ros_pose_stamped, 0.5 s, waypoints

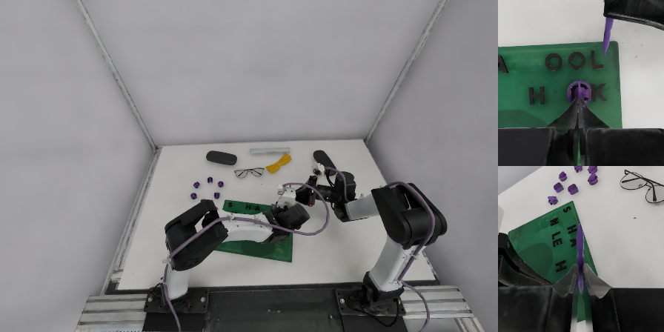R 343 -92 107, 32 94 -11, 87 -34 -35, 6. L 276 -50 45, 76 -15 -64, -19 -98 1, 1. Camera -115 52 825, 64 3 -76, 1 -100 -3
right_pose: {position: {x: 0.3429, y: -0.0922, z: 0.1071}, orientation: {x: -0.675, y: -0.319, z: -0.463, w: 0.478}}
right_gripper: {position: 0.0063}
left_pose: {position: {x: 0.2761, y: -0.0499, z: 0.0455}, orientation: {x: 0.901, y: -0.086, z: 0.424, w: 0.044}}
left_gripper: {position: 0.0009}

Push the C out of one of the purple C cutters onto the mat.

right_pose: {position: {x: 0.3659, y: -0.1544, z: 0.1327}, orientation: {x: -0.677, y: -0.310, z: -0.479, w: 0.464}}
right_gripper: {position: 0.0000}
left_pose: {position: {x: 0.2745, y: -0.0477, z: 0.0723}, orientation: {x: 0.903, y: -0.093, z: 0.418, w: 0.036}}
left_gripper: {position: 0.0000}
